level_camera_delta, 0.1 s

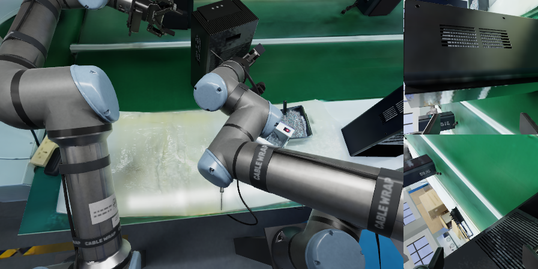R 175 484 519, 45 42 79, -57 81 -11, 88. L -61 508 720, 92 38 -4, -38 92 -1, 88. Camera 753, 4 89 45, 100 -5 0

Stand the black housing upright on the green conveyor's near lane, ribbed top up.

done
